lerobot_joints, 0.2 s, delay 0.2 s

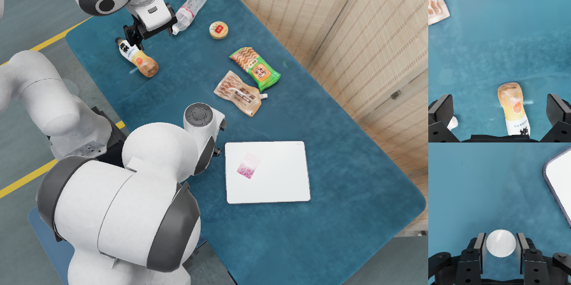R joints 17 3 18 -163 -4 165 -33, 297 -42 58, 0 0 -100, 43 -90 0, 27. L joints -1 -41 -1 -153 0 112 45, 331 245 323, 1 1 -100, -100 2 -1, 85. Camera 172 -295 1089, 16 24 -96, 83 -56 0
{"right_j1.pos": 16.5, "right_j2.pos": 2.7, "right_j3.pos": 17.6, "right_j4.pos": -162.6, "right_j5.pos": -3.7, "right_j6.pos": 165.2, "right_j7.pos": -33.0, "right_grip.pos": 32, "left_j1.pos": -0.5, "left_j2.pos": -41.2, "left_j3.pos": -0.8, "left_j4.pos": -153.1, "left_j5.pos": 0.3, "left_j6.pos": 112.4, "left_j7.pos": 45.2, "left_grip.pos": 100}

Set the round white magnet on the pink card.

{"right_j1.pos": 11.3, "right_j2.pos": 1.5, "right_j3.pos": 13.7, "right_j4.pos": -161.5, "right_j5.pos": -1.1, "right_j6.pos": 162.7, "right_j7.pos": -45.0, "right_grip.pos": 0, "left_j1.pos": -0.5, "left_j2.pos": -41.2, "left_j3.pos": -0.8, "left_j4.pos": -153.1, "left_j5.pos": 0.3, "left_j6.pos": 112.4, "left_j7.pos": 45.2, "left_grip.pos": 100}
